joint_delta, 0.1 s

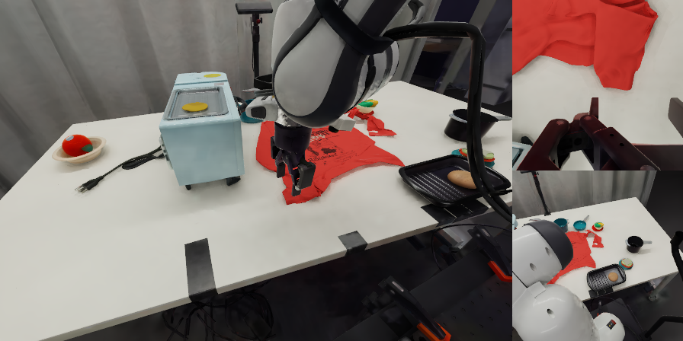R joints 20 15 0 -138 0 154 -69, 471 169 66, 1 0 -100, -100 1 -1, 69. Camera 159 382 404, 72 -30 -62, -41 -91 -3

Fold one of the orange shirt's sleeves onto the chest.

R489531496520505509480501
